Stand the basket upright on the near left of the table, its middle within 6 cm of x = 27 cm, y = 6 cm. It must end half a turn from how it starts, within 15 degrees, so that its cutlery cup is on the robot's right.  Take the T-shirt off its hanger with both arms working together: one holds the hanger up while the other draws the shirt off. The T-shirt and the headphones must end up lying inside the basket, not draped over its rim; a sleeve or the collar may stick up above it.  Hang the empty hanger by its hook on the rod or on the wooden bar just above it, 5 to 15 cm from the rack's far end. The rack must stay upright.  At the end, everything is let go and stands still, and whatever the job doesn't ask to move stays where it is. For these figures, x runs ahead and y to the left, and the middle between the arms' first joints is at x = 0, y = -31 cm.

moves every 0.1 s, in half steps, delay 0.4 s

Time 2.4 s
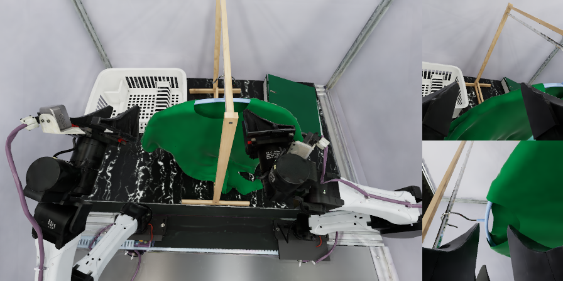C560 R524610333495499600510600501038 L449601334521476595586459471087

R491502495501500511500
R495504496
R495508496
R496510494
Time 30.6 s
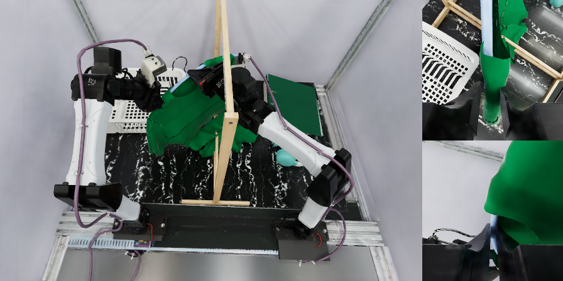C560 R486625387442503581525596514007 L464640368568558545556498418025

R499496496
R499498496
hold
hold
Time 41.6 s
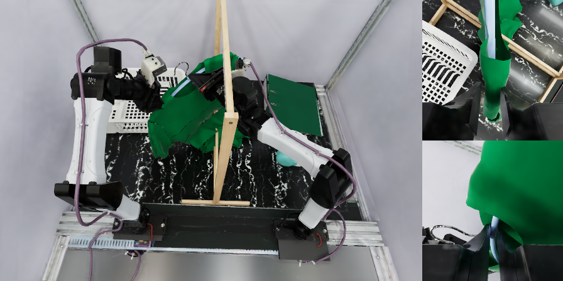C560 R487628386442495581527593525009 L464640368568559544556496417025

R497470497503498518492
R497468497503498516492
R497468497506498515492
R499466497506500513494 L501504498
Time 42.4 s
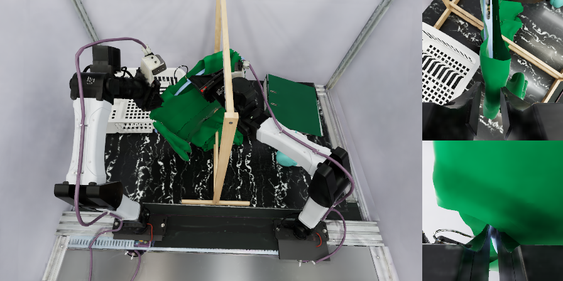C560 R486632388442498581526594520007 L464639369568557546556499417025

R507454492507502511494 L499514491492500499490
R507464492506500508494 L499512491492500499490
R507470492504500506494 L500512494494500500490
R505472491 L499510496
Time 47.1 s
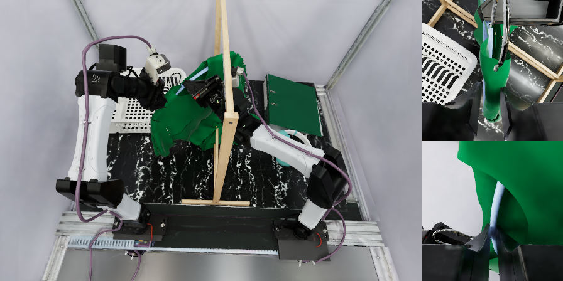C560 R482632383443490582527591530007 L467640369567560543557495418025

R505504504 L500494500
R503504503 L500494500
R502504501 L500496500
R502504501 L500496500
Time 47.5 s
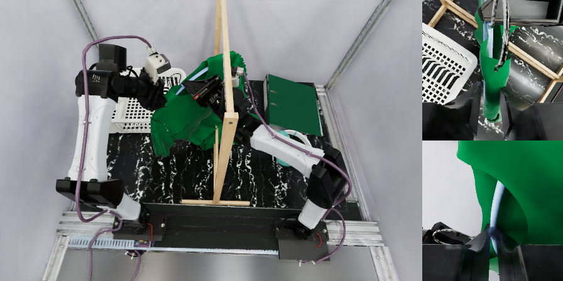C560 R482632383443490582528591530007 L467640369567560544557496418025

L501496498
L501496498
L501496498
L501498496
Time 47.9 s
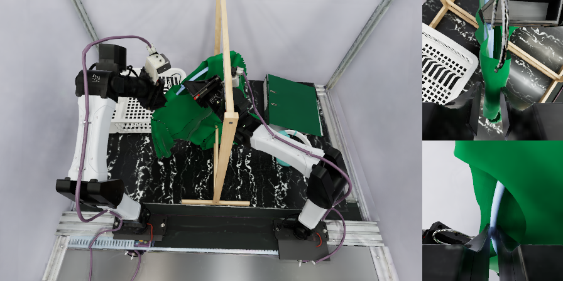C560 R482633383443491582529591530007 L467640370567559544557497418025

L501498496
L501498496
hold
R500496500 L501502496
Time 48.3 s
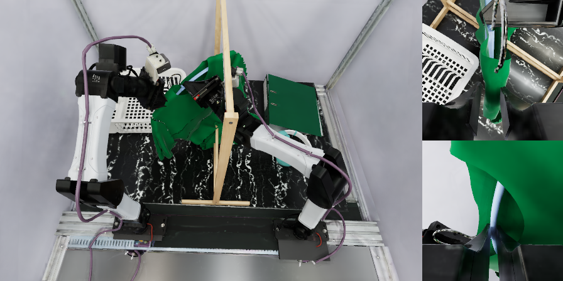C560 R482633383443491582529591530007 L467640370567559544557497418025

R500496500 L501502496
R500496500 L501502496
R499496504 L503502492
R497496508 L506502489
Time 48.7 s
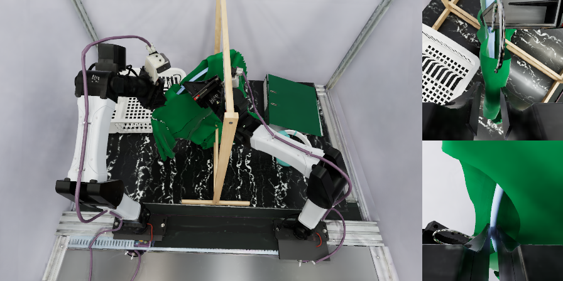C560 R482634383443492582529591530007 L467639370567559545557498418025

R494496513 L508502484
R492496516 L511504480
R489494520500500500494 L511506480
R489488520 L512512483
R492488516 L513516487494502500490
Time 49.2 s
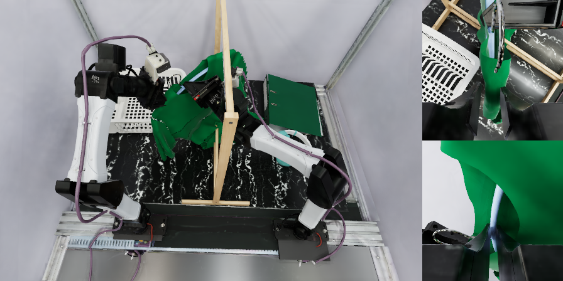C560 R482634383443492582529591529007 L467639370567558545557498418025

R496490513 L509518492492502499490
R495488509 L506520496492502499490
R494484506 L505520497491502501490
R494480504 L505520497491502501490
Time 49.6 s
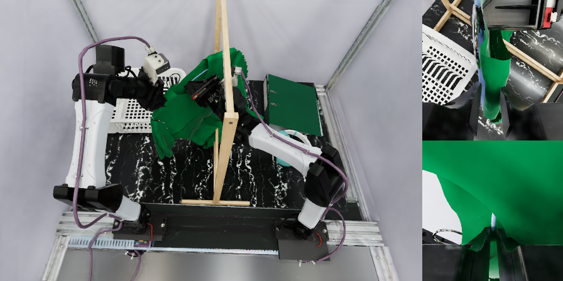C560 R481635385443493582530591529007 L467637368567557547557500418025

R497482503 L505520497491502501490
R497488501 L505520497491502501490
R497496501 L503520497491500501490
L503518499494500500490
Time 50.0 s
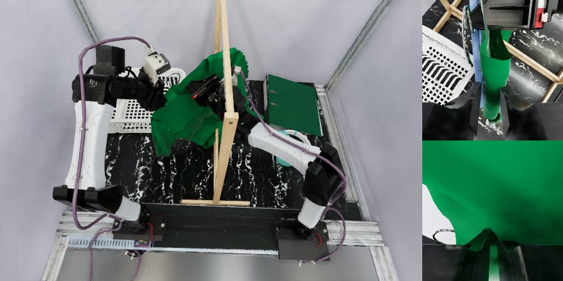C560 R481635386443494582531591528007 L467637367567557547557500418025

L501514498
L500508500
hold
hold
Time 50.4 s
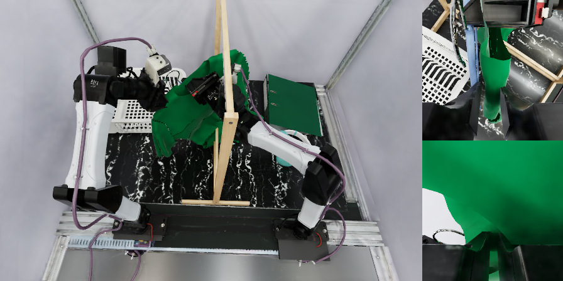C560 R480633387444492582529591529007 L468638367568558546557499418025

hold
hold
hold
hold
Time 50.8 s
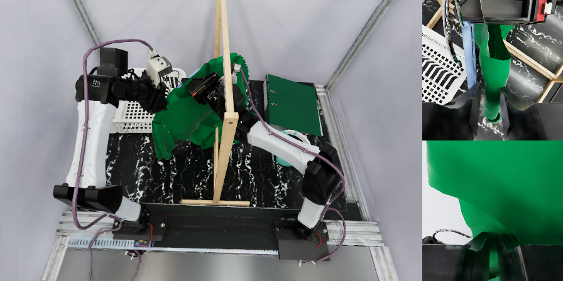C560 R480633387444492582530591529007 L468640367568559544557497418025

hold
hold
hold
hold
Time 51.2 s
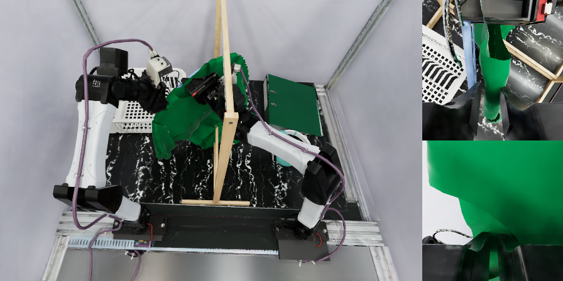C560 R480633387444492582530591529007 L468640367568559544557496418025

hold
hold
hold
hold
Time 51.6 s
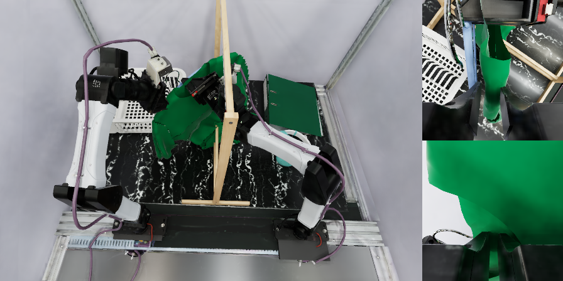C560 R480633387444492582530591529007 L468640367568559545557497418025

R501492504496504505494 L499508497
R501484509492506510494 L499518497
R501476515489510515494 L499528496
R504476520485512518494 L501530498
R504472520482510517494 L500530500
R503468518479508514494 L501528503
R501462515477504513494 L501530503
R502458513475504513494 L501530503
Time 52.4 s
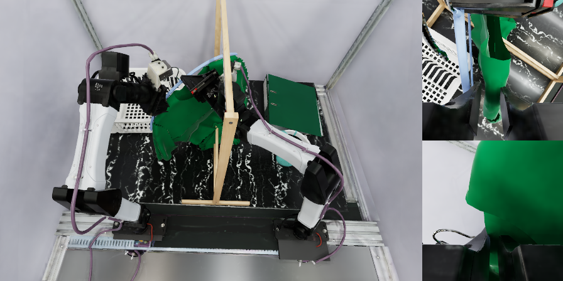C560 R480630388444491583527592529007 L468643366567559544557496418025

R503482511478502509494 L501518503
R501508509480502504494 L501506503
R525532527483504501494 L495498496
R548536546484504499494 L491500489506502502490
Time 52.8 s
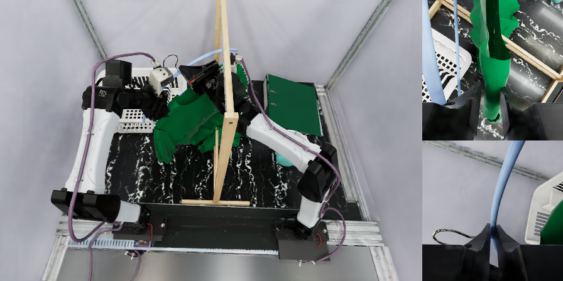C560 R479621389446491584520595523007 L468649366568559544557496418025

R548524546487504500494 L489500488
R558520549489502503494 L490500486
R554518541491498503494 L489502490504504501490
R556514540490494505494 L487506489504504501490
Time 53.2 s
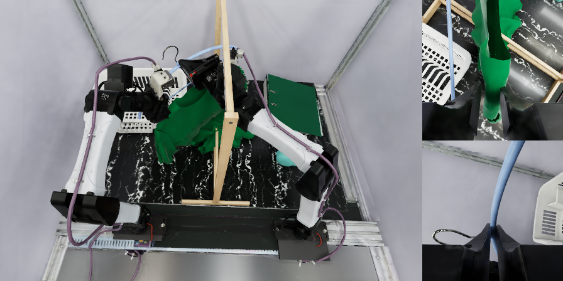C560 R481618391447494585518597518007 L468651366568559544557497418025

R545514530491494503494 L487506489
R554514535491496503494 L489502488504504501490
R556514535490496505494 L489500488504506501490
R559510539490494505494 L488502485504506499490
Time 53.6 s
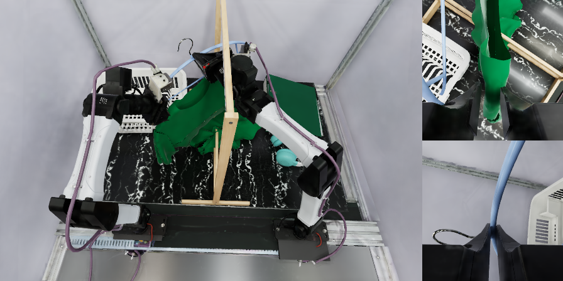C560 R491619400450496587519597515007 L468651364567558545556499417025

R545510530492494506494 L489504488503506499490
R554510533492496506494 L491506484501506498490
R557508532492496506494 L493502483503508499490
R565506532491496508494 L492504480503508499490
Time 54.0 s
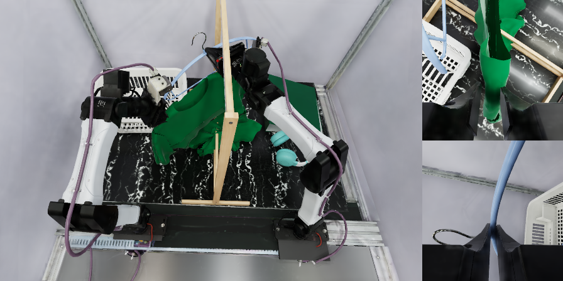C560 R501620407451497587518597514007 L466651363567558546556501417025

R549506525493496508494 L494504481501508498490
R559504524493500508494 L494504481501508498490
R561504520493500508494 L494504479499508497490
R570504519493500508494 L493508477499508497490
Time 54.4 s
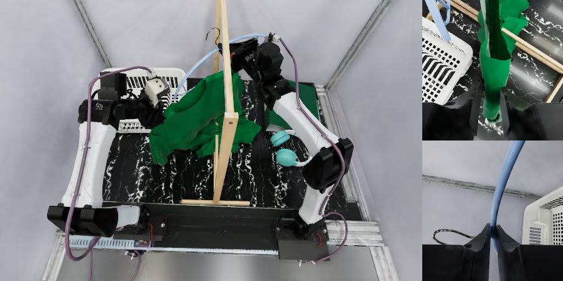C560 R511620413451498587517598512007 L464651361566558547556503417025

R557504513493500508494 L493506477499508497490
R568506512493504508494 L493508477497508497490
R570506506493504508494 L494508475497508497490
R577508504492504510494 L494510475497508497490
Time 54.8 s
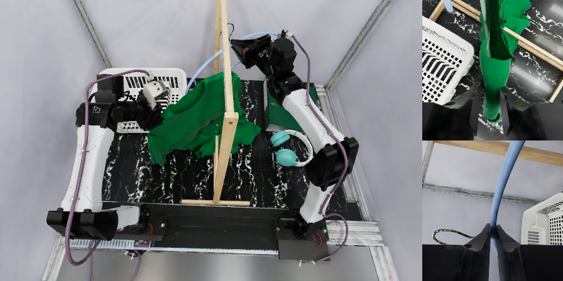C560 R522621418452499588516598510007 L463651360566557548555506417025

R562500497495502509494 L496510475494508498490
R571488494499504510494 L496508475496508499490
R573480490501504511494 L496510475497508497490
R582478489501504511494 L494510473497508497490
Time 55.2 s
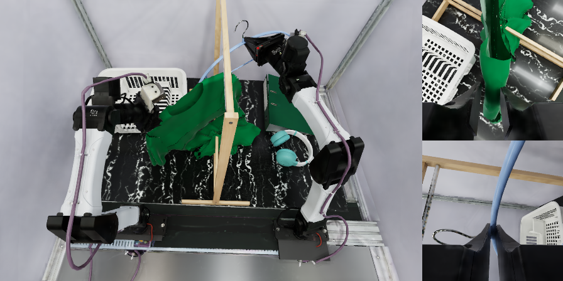C560 R534622423456500590515599507007 L461651359567556549554509417025

R564472485503502511494 L496508473497508497490
R570464485505504510494 L496506475497508497490
R571464484505504510494 L496506475497508497490
R577466485505504510494 L494508473497506497490
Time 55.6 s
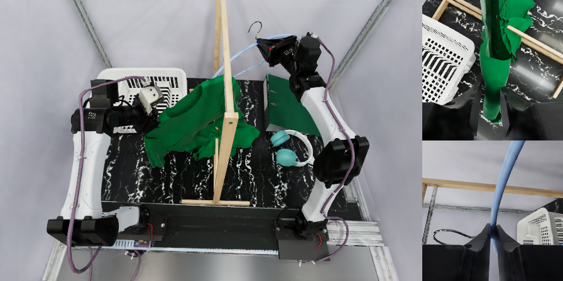C560 R546626426459503591513599503007 L460652357567556549553510416025

R561466482505502510494 L496508473495506496490
R568468487505504510494 L497498472499506497490
R569468489503504509494 L494488473503506499490
R575470491503504509494 L490482472506506500490
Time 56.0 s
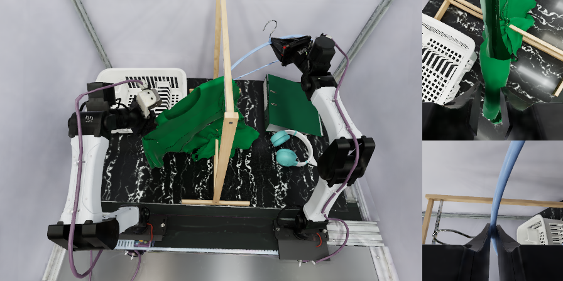C560 R558626428463503593511599502007 L459652356567555550553513416025

R558470492503502509494 L494482473506506500490
R565472496503504509494 L492464472514504503490
R567478501501504511494 L492448472520504504490
R576486506501504511494 L487432470525502506490
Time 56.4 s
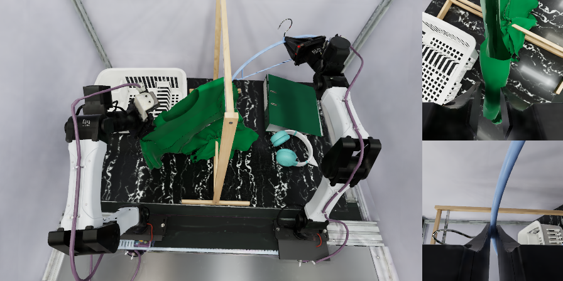C560 R571625429466502594509600501007 L457651354566555552553516416025

R554496508497502509494 L489442477522502505490
R551506511495504509494 L487436475525500508490
R543506510495502509494 L484432472528500509490
R530502506495500509494 L483434475527498509490
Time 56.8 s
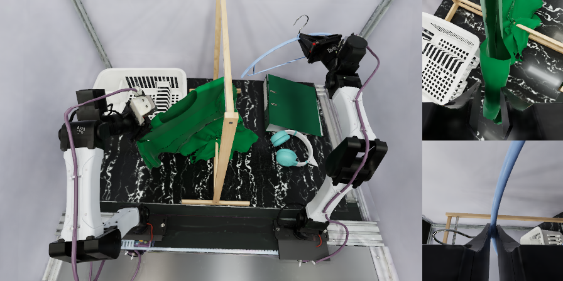C560 R583621429470499595507600503007 L456647351564552556552524418025

R520502504495500509494 L477422473534496513490
R510504501495500509494 L477418473535498514490
R502504501496500507494 L479434480528498511490
R500504500496498507494 L472434484533498515490
